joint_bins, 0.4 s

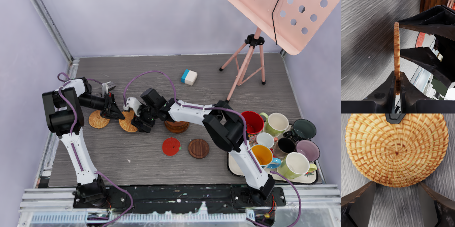R joints 50 131 95 -11 -21 -23, 320 164 19, 12 72 -68, 99 -15 1, 60. L joints 13 127 87 -69 57 28, 337 244 54, 1 -86 -51, -8 -51 86, 6. Camera -172 10 951, 50 2 -86, -1 -100 -2

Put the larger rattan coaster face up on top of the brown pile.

123 106 114 122 123 124 175 129 126 132 122 127 131 0
